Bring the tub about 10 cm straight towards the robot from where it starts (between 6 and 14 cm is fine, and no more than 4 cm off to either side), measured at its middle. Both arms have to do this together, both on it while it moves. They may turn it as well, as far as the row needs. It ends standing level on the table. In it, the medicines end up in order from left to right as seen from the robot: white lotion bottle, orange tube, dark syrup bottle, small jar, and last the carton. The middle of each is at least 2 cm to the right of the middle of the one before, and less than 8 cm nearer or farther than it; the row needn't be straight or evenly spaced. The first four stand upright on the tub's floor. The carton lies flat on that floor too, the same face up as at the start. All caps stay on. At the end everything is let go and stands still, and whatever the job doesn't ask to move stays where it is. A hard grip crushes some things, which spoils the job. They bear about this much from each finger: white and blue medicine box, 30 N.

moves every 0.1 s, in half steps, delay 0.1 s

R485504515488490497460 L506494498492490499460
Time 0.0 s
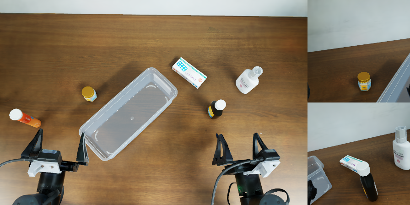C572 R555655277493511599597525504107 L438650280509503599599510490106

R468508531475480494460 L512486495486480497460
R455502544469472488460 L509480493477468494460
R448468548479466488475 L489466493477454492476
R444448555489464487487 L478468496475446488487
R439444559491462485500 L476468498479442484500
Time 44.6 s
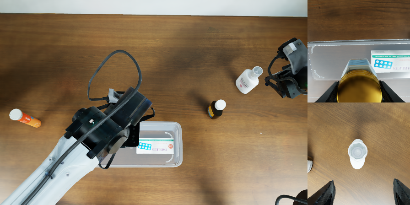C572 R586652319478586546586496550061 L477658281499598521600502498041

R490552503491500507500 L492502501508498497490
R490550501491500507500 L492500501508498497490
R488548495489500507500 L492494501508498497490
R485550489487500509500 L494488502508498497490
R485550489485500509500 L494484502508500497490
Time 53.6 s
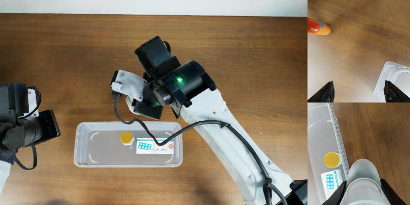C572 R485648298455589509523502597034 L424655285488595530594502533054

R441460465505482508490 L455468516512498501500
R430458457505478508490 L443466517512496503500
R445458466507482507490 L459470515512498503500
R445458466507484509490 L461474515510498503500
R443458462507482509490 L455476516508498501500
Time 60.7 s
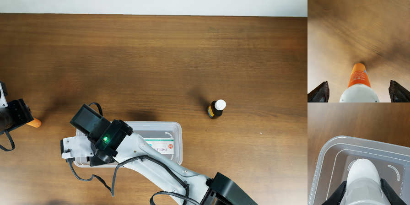C572 R451676269453588490481500598035 L396668297482591536590500544063

R500500500500500500510 L500500500500500500484
L500500500500500500484
L500500500500500500484
L500500500500500500484
L500500500500500500484
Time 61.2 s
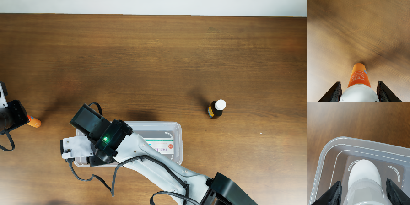C572 R450676269452587490480501598046 L396668297482591536590500544036

L500500500500500500484
L500500500500500500484
L500500500500500500492
L500500500500500500492
R489464509504500506500 L497474508504500502492
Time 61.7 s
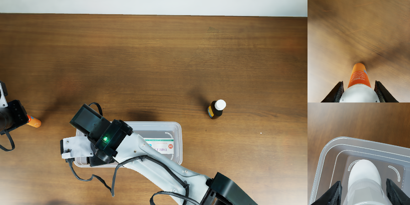C572 R450676269452587490480501598046 L396668297482591536590500544033

R477428518509500511500 L493448519510500503490
R476382520509500513500 L500418520510504505490
R475348518509500513500 L504388524513506507490
R501344510507502507500 L518376519515512507490
R523350506502504504500 L531372514514516505490
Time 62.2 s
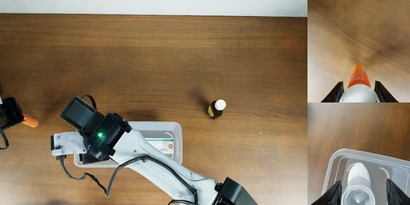C572 R449662270451587491480499598046 L396661297483592535590501543033

R551394510502508500500 L543386507514520505490
R566424523504510502500 L545398506514522505490
R582448523504512500500 L548412504512522503490
R571458514504508500500 L539426505512518503490
R577470510502508500500 L542432503514520503490
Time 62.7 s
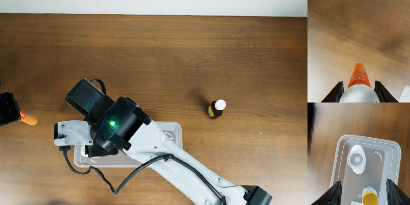C572 R459649274454588492486501599046 L403648296486592536594501533033

R583482511502510500500 L550434498512522501490
R594486517502512498500 L560432495512526501490
R565478513504508502500 L542436501514520501490
R561478511506506502500 L542442499514520501490
R571484512504508502500 L548446496512520501490
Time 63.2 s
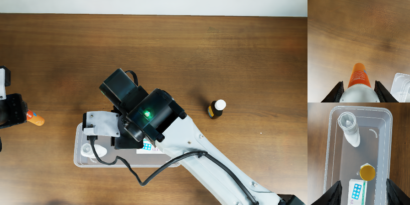C572 R474648278455589495493502600046 L411643294491593536598501521033

R588488519504510502500 L562446493512526499490
R563482513506506502500 L544448496514518499490
R559482509506506504500 L544450496514518499490
R567486511504506502500 L548452492512520499490
R584488517504510502500 L559452491510526499490
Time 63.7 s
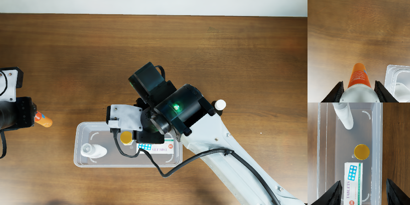C572 R487649282457590498500502600046 L420641293496593536600501509033

R561484511504506502500 L544454494512518499490
R561486505502504502500 L544454496514518499490
R569490505502506500500 L548458492512520499490
R585492507502508500500 L557458489512524499490
R560488501 L543460490512518499490
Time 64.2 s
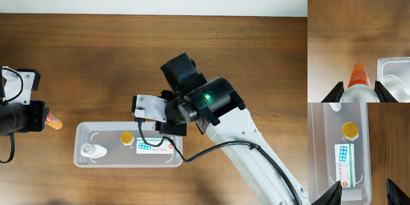C572 R501650287458591503507501600047 L428639291501593536600501496033

R560488501502504502500 L543460490512518497490
R566490503500506500500 L547462490510520497490
R583494507500508500500 L557462487510524497490
R558490503 L544460492512518497490
R556490501502504500500 L544458492514518495490
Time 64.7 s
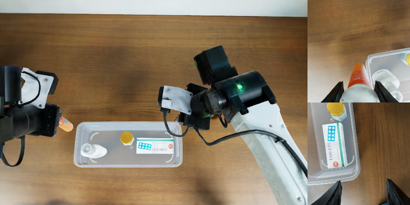C572 R516651292460591506515500599047 L437639289505593535599501483033

R564490501502506500500 L547458490512520495490
R581492508502508500500 L557458487512524495490
R558492501 L543458490512518495490
R556494501502504500500 L543458490512518495490
R562496503500506500500 L547458488512520495490
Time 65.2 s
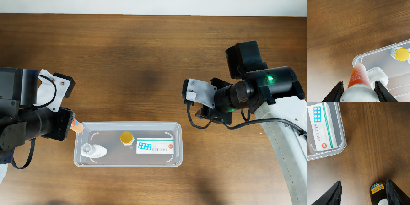C572 R529652296462592509521499598047 L445638288510593534596500472033

R579498508498508500500 L557458487512524495490
R555498506 L541462489512518495490
R551498512500504500500 L541464489510518495490
R560496517502506500500 L545466488510520495490
R570492522502508500500 L551466488510522495490
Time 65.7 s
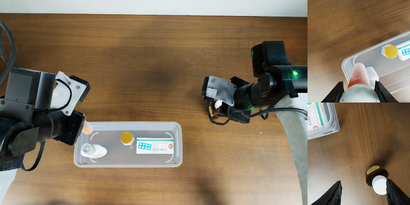C572 R543653297463593509526501596047 L453637286514593533592500460033

R550490518 L537466491509516493490
R535498517502502500500 L528478494507512493490
R531502514502502500500 L524486496507510493490
R535504515502504498500 L524492494508510495490
R529502514502504498500 L521498492506508496490
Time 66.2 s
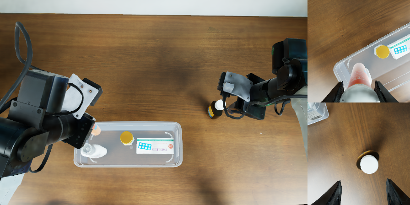C572 R553655300464593510531502595047 L458636285518593533588500452033

R515504513 L515504489504506496490
R507506513 L509500491506504496490
R503508512 L507498491506504496490
R498512504 L507496491506504496490
R496518500 L507496491506504496490
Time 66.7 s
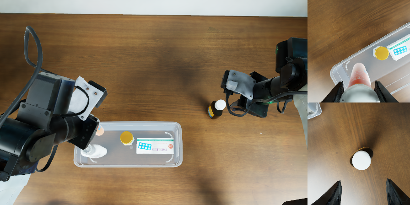C572 R555657302465593512532499595047 L460640285518593533587500451033

R496524496 L507496491506504496490
R496520494 L507492491506502496490
R496516494 L507488491506502496490
R496512494 L507486491506502496490
R496510494 L507486491506502496490
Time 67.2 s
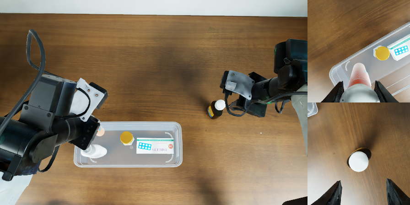C572 R555659303465593513532499595047 L460641285518593533587501450033

R497510492 L507486493506502496490
R498510494 L506488496504502496490
R498508496 L504494498
R498504498 L504498498
L502498498
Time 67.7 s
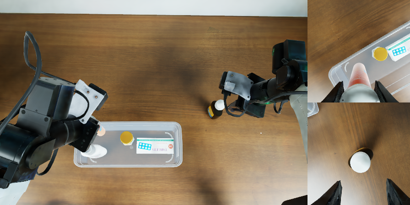C572 R555660302465593512532500595047 L460640284520592535586500450033

L502498500
hold
hold
R494514498500496500515 L498524496
R488530499500490500515 L495548492498502500490
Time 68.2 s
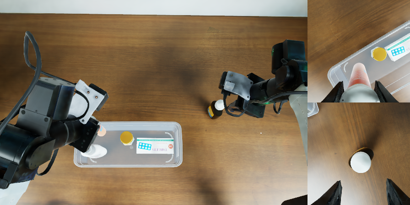C572 R555660302466593511532500595050 L461640284521591535586500449033

R484538499500490500507 L493574489
R484536499500492502500 L493584493
R486528501500494500500 L494576494
R488524501 L494566494
R490520503 L494554496
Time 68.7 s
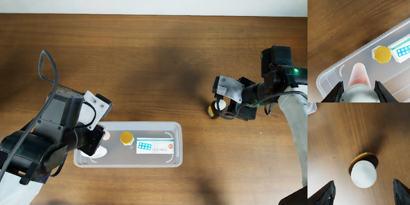C572 R552667302465593510529501596061 L461654283522591534586499448033

R492518501 L494546496
R494514500 L494538496
R496512500 L494532496
R498508500 L494522498
R496508502 L494518498
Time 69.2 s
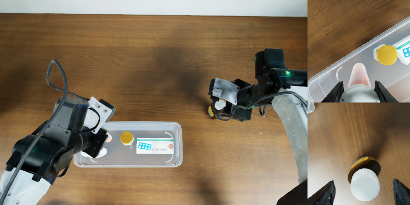C572 R550671303465593510528501596061 L461663283522592534586499448033

R496510502 L494518502
R494512502 L494520500
R494512502 L494522500
R494512502 L494524500500500502490
R496508502 L494518500
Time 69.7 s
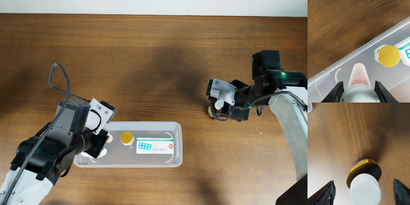C572 R549673303465593510528501596061 L461665283522591535586499448033

R500504500 L494512498
R500502502 L494506500
L494506500
L492506501
L492506501
L494504500
L496504502
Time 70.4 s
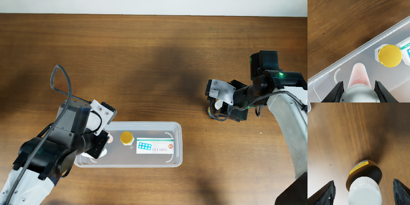C572 R549674303465593509528501596061 L461667283522591534585499448033

L496502502
L496502500
L496502500
L496502500
L496502500
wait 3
R500498500500498502492 L500502500500500500524
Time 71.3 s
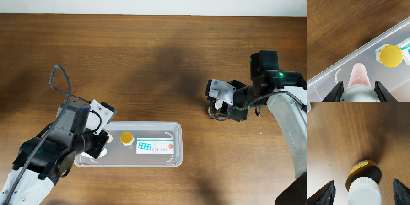C572 R549674303465593509528501596061 L461667283522591535585500448033

R500498500500498502492 L500502500500500500524
R500498500500500500484 L500502500500500500515
R500498500502500502484
R500496500502500502484
R500496500502500500484
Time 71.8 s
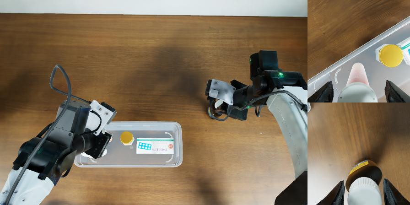C572 R549674303465593509528501596038 L461667283522591535585500448056

R500496500502500500484
R500496500502500500484
R500496500502500500492
R500496500500500500492
R497462512508500501492 L502482506502500498500
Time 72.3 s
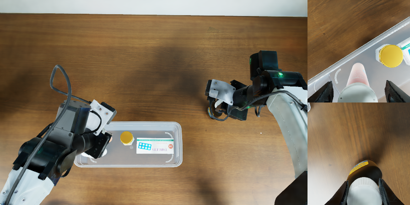C572 R549674303465593509528501596031 L461667283522591535585500448056

R494428525514498501490 L505464514506500498500
R475386518514498501490 L505440516508500497500
R459352513516498501490 L506416522510500497500
R429348494514498501490 L506402522510500497500
R414356479512500501490 L503400518510500497500
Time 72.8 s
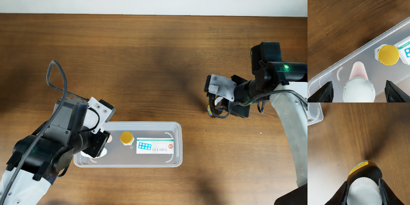C572 R545662302465593508526502597031 L460661283521591535585500448056

R416386473508502501490 L493416515506498498500
R424410474506504500490 L483432511504494498500
R434426475504506500490 L477446508502494500500
R452440482504506500490 L485456507
R450442482508506499490 L479464512502496498500
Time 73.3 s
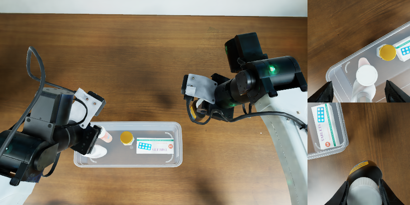C572 R528647295464593505522503598031 L457650284519591535587500451056

R442440481510506499490 L471472512502492498500
R428436474508504501490 L463474513502490498500
R448442480508506501490 L477474510502494496500
R448446482508506501490 L477476512504496496500
R442450479510506501490 L473478514504494496500
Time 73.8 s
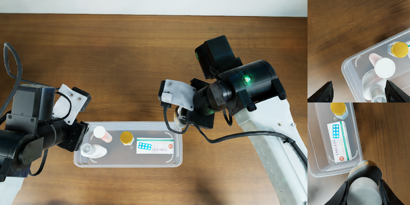C572 R515643290465593504520504598031 L449648285515592536591501458056

R426446474510504501490 L465480515504492496500
R446452480508506503490 L477480514504496496500
R447452484508508503490 L479480514504496496500
R440456483508506501490 L475480514504496496500
R424454476508504501490 L465480517504492496500
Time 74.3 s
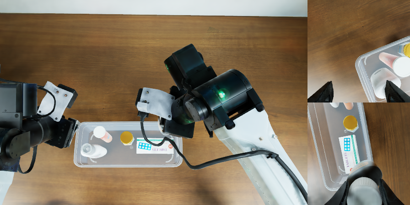C572 R503639284465594504519503598031 L441648287513592536594501465056

R443464485506506502490 L477478514506496496500
R445476488502508500490 L481478514506498496500
R439478487502508500490 L479478516506496496500
R422474480504504500490 L473478518506494496500
R441474485 L483478517506496496500
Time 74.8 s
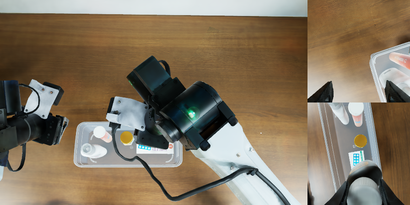C572 R489634278464593505517501599031 L433649288510592537596501471056

R443474487504506502490 L485478517506498496500
R439472487504506500490 L483476517506498496500
R426472482504504500490 L477478518506496498500
R443478489504506502490 L487478517508498497500
R455488492504506502490 L489478517508498497500
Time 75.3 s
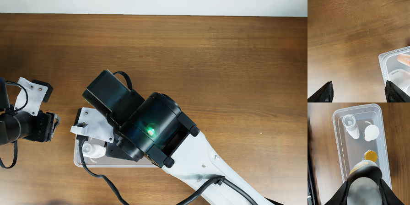C572 R475632273464593504515501599031 L428649289509593536597500476056

R461490493504506500490 L487478517508498497500
R459492491504506500490 L485478519508498497500
R463494493 L489476519508498497500
R478500500504506502490 L491476519508500497500
R488502505504504502490 L493474519508500497500
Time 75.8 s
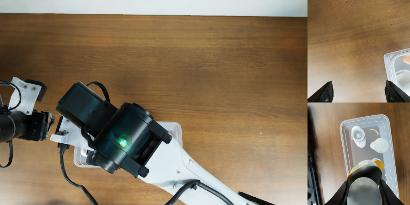C572 R468633270465594504516502599031 L424649290507593536598500479056

R494506506504504502490 L493476519508500497500
R500510502 L495476518508500495500
R500508502504504502490 L495476516508500495500
R502502502506504504490 L497476518508500497500
R504490500506502504490 L499476516508500497500
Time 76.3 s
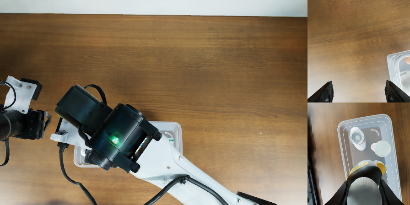C572 R466639270466594503516503599031 L422649290507593536598500481056

R506476500508502505490 L501476516508502497500
R504468500508502505490 L501476516508502497500
R504468500508502505490 L503476516508502497500
R504468500508502505490 L503476516508502497500
R504468500508502505490 L503476516508502497500
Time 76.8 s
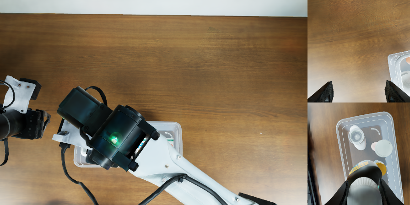C572 R466640270467594503517503599031 L421649291507593537598500481056

R502472500506502506490 L505482512506502498500
R500480500504502504490 L504492506
R498488502 L502496502
R498494502
R498494502
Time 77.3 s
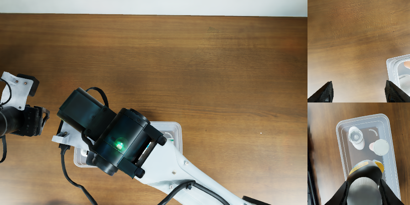C572 R467637270465594506517500598031 L422646292508591540598500481056

R498496502
R498496500
hold
hold
hold
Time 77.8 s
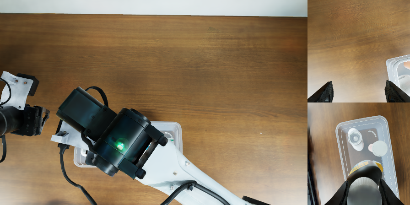C572 R467636270465593507518500598031 L422646292508591540598500480056

hold
R500532494500502500490
R501560490500506498490
R507564487498506496490
R513578487495506492490
R510586495496504496490
R514596495496504496490
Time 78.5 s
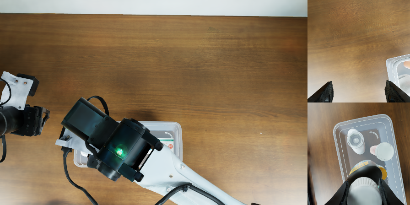C572 R465645270463593509520499598031 L422646292508591540598500480056

R515578493496502494490
R515574493496502494490
R512568495
R514572495
R517568493498500494490
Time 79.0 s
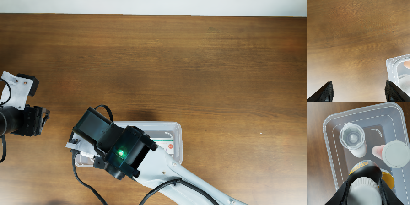C572 R465659270463593508521499598031 L422646292508591540598500480056

R515556493
R514542495
R514538495
R512538495
R512540495
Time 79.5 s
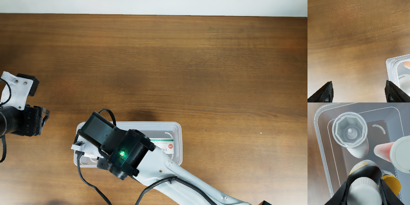C572 R465666270463593509521499598031 L422646292508591540598500480056

R514542495
R512542495
R514546495
R514544495
R514540495498500494490
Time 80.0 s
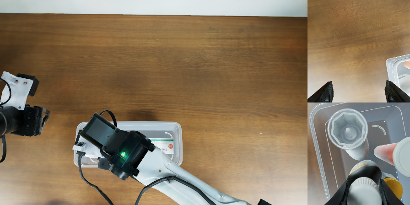C572 R465668270462592509521499598031 L422646292508591540598500480056

R513536493496500494490
R513534493496500494490
R513532493496500494490
R513532493496500494490
R512526495498500494490
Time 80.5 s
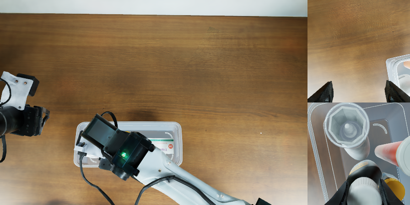C572 R466670269463592509521499598031 L422646292508591540598500480056

R508518499
R504512502
R502508502
R502506502
R502506502
R502506502
R500506500
R500506500
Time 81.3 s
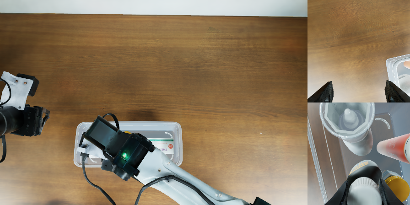C572 R467672269464593508521499598031 L422646292508591540598500480056

hold
hold
hold
hold
R500500500500500500514
R500500500500500500514
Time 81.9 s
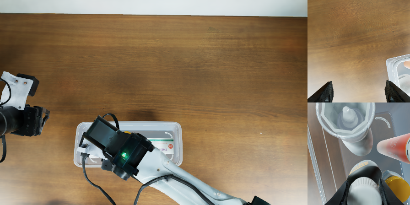C572 R467673269465593508521499598032 L422646292508591540598500480056

R500500500500500500509
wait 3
R491462507502500506500
R479424514507500511500
R493378515507504511500
R505344516507508515500
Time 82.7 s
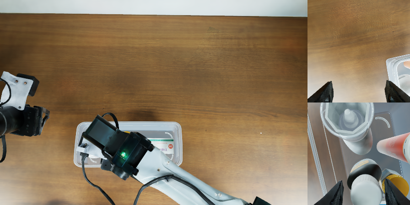C572 R467670269466594508521500598043 L422646292508591540598500480056

R541338513507516517500
R568334517510524523500
R592346517510532525500
R600358516510536527500
R606372516512538529500
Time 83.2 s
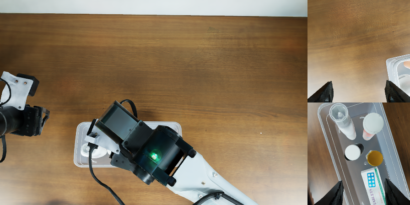C572 R479645271461591515533498594043 L422646292508591540598500480056

R611386513510538527500
R615402507510538523500
R615410507508538523500
R616416501508536521500
R620418496506536520500
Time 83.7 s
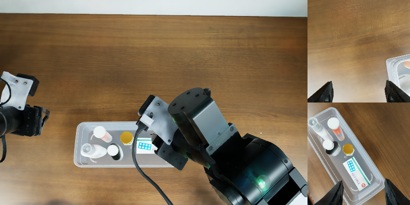C572 R503624277455582536559496581043 L422646292508591540598500480056

R576438492505522514500
R529452492507508511500
R501466490505500510500
R499472490505498508500
R499472490505498508500
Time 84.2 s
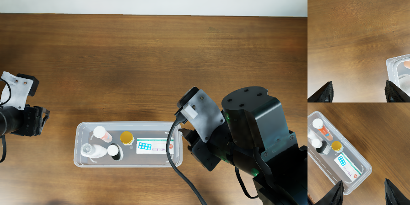C572 R515618277457579543569498573043 L422646292508591540598500480056

R501472490505500508500
R501474492504500506500
R502480494
R500490498
hold
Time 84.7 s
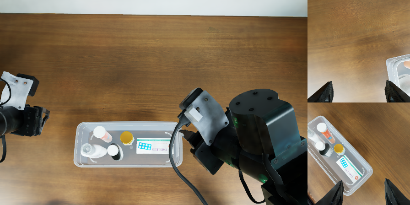C572 R515615276454577544568499573043 L422646292508591540598500480056

hold
hold
hold
hold
hold
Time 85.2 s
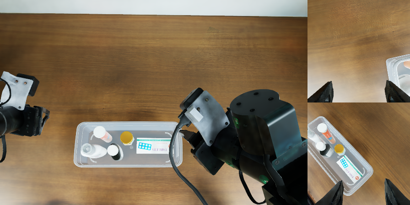C572 R515614276454577544569499573043 L422646292508591540598500480056

hold
hold
hold
hold
hold
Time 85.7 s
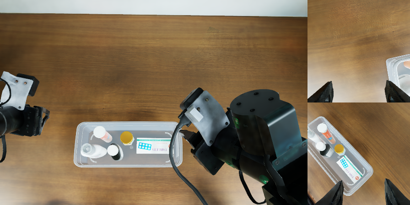C572 R515614276454577544569499573043 L422646292508591540598500480056

hold
hold
